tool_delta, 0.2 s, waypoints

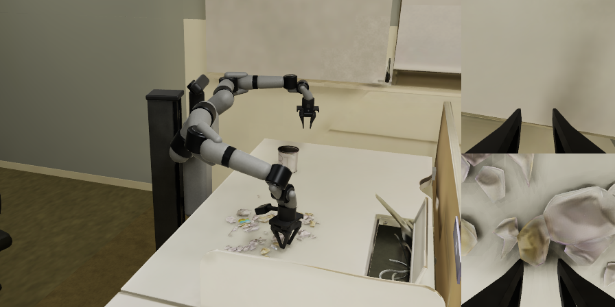R 172 809 1396, 0 100 1, 64 0 77, 31. L 358 693 2272, 0 100 -1, -99 0 12, 28. Base. Camera 823, 0 34 94, 100 0 0

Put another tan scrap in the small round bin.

R507497502501501500501 L500500500500500500501 B500500500
